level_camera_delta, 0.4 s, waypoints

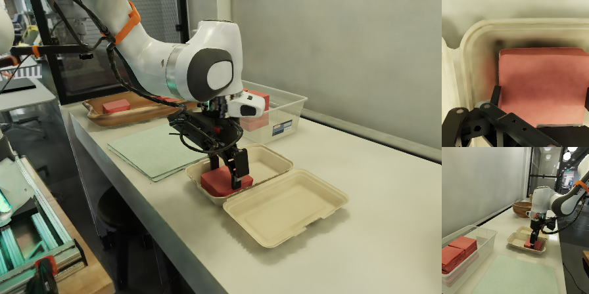R -7 385 595, 0 100 0, -53 0 85, 88. Camera 409, -2 45 89, 100 5 0

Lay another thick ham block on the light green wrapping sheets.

R498477500499500500500
